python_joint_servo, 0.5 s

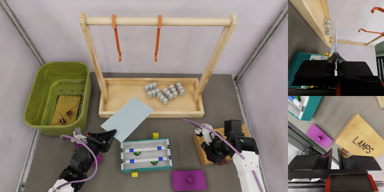R joints -5 74 64 -68 -19 -49, 230 -296 151, 20 32 -93, 72 -69 -8, 20. L joints -25 62 21 30 -3 -92, 318 127 198, 91 -38 -20, 19 -5 98, 4. Camera 4 -2 1050, 50 0 -86, 1 -100 1
right.servo_j([-0.096, 1.287, 1.112, -1.186, -0.338, -0.852])
right.gripper.move(0.020)
left.servo_j([-0.441, 1.079, 0.367, 0.527, -0.050, -1.604])
left.gripper.move(0.004)

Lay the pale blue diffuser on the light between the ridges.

right.servo_j([0.070, 1.365, 1.198, -1.220, -0.514, -1.118])
left.servo_j([-0.200, 1.076, 0.284, 0.666, 0.674, -1.443])
left.gripper.move(0.001)
